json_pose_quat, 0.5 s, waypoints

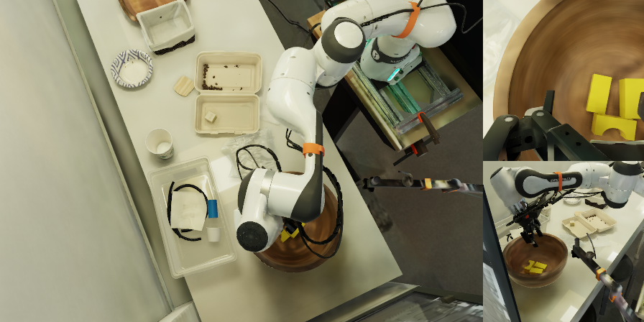R 592 284 172, -39 -14 -91, -32 95 0, 76. Camera 768 360 1296, -12 -22 -97, -87 48 0
{"arm": {"position": [0.592, 0.284, 0.172], "rotation": [0.206, 0.160, -0.965, 0.036], "gripper": 0.076}}

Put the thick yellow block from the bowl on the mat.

{"arm": {"position": [0.592, 0.359, 0.119], "rotation": [0.169, 0.161, -0.972, 0.028], "gripper": 0.056}}
